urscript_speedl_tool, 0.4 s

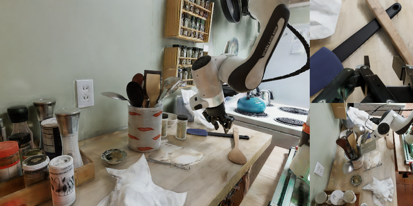R 309 273 708, 45 82 35, 62 -1 -79, 43. Camera 338, 1 23 97, 100 -5 0

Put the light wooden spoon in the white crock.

speedl(in_tool([-0.023, 0.089, -0.054, 0.20, 0.24, -0.32]), a=5)
rq_move(132)
